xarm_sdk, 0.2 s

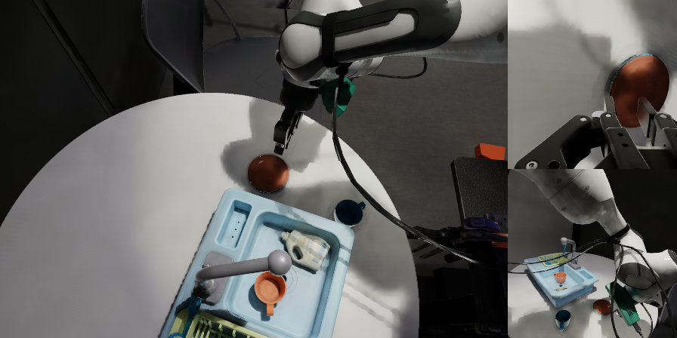R 623 -270 55, 15 42 -89, 34 83 45, 24. Camera 652 127 721, 4 -45 -89, -100 -10 0
arm.set_servo_cartesian([622.8, -269.5, 55.3, 153.4, -0.8, 158.2])
arm.set_gripper_position(242)

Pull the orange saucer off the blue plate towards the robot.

arm.set_servo_cartesian([627.3, -269.0, 53.3, 151.9, 0.4, 156.8])
arm.set_gripper_position(238)
